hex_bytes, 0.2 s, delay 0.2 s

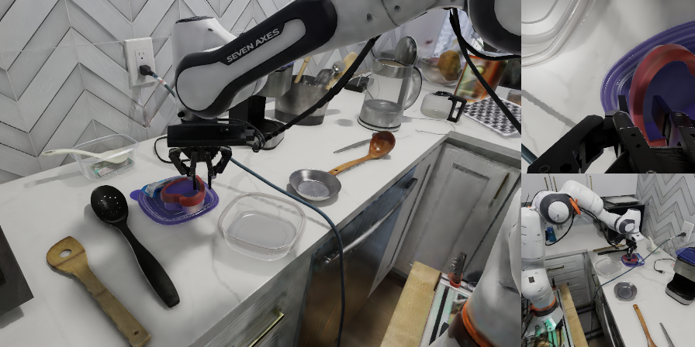R -107 421 616, 0 100 1, -98 0 -17, 29. Camera 476, 3 53 85, 100 -6 0

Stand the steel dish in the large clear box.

7DD68679575A8077DFAE5
